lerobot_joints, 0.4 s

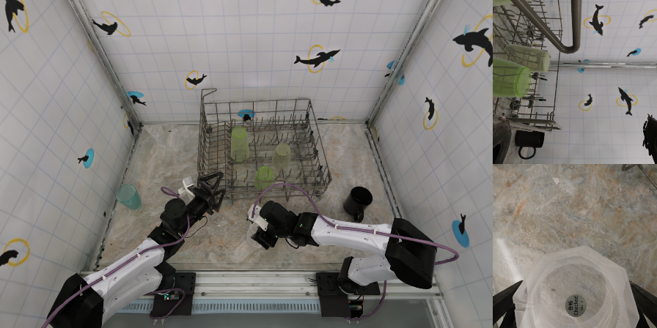R joints 62 77 40 -17 0 0, 164 -11 93, 30 51 -81, 88 -48 2, 71. L joints -35 48 15 32 4 -91, 261 111 240, 78 -62 -2, 3 0 100, 95. Camera -171 15 971, 57 2 -82, 0 -100 -2
{"right_j1.pos": 61.5, "right_j2.pos": 76.9, "right_j3.pos": 39.9, "right_j4.pos": -16.6, "right_j5.pos": 0.1, "right_j6.pos": -0.3, "right_grip.pos": 74, "left_j1.pos": -35.4, "left_j2.pos": 48.1, "left_j3.pos": 15.2, "left_j4.pos": 31.6, "left_j5.pos": 4.3, "left_j6.pos": -90.7, "left_grip.pos": 99}

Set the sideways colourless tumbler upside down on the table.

{"right_j1.pos": 61.3, "right_j2.pos": 78.0, "right_j3.pos": 36.2, "right_j4.pos": -11.3, "right_j5.pos": -0.2, "right_j6.pos": -0.3, "right_grip.pos": 68, "left_j1.pos": -35.4, "left_j2.pos": 48.1, "left_j3.pos": 15.2, "left_j4.pos": 31.6, "left_j5.pos": 4.3, "left_j6.pos": -90.7, "left_grip.pos": 100}
